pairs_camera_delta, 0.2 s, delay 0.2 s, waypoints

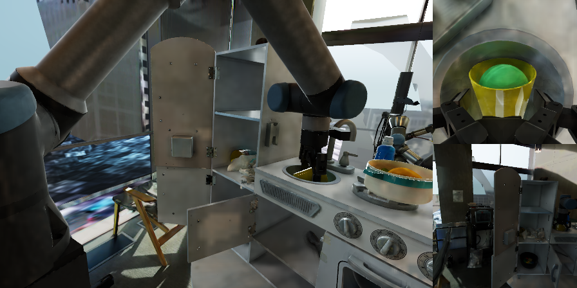R 290 106 662, 0 97 24, -4 24 -97, 85. Camera 235, 4 -97 -24

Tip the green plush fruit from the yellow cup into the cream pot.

position x=-1 y=+2 z=+0 rotation rx=-0.1 ry=+0.2 rz=+0.2 grip=-40
